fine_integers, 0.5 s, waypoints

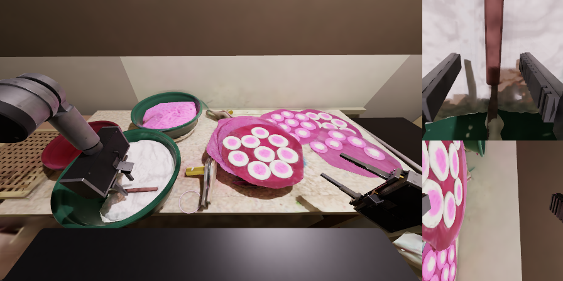R 371 -366 192, 78 62 -3, 2 1 100, 91. L 345 263 134, 0 0 -100, -100 -6 0, 44. Base. Head 0 45. Camera 143 -1 537, 70 0 -71, 0 -100 0
37112,-36554,19158,8310,17092,16712,9129,34526,26332,13379,22825,-21573,-36,4400,0,0,0,5,7843

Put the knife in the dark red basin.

37109,-36539,19167,8304,17095,16738,9189,34216,25247,11704,22694,-21707,16,3680,0,0,3,3,7836
